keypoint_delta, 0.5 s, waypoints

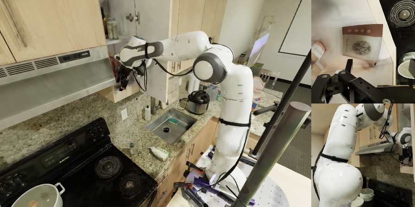R -246 461 896, -46 89 4, 37 23 -90, 87. Camera 1150, 0 56 83, 100 0 0

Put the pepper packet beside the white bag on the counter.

R486513530527511518538514513
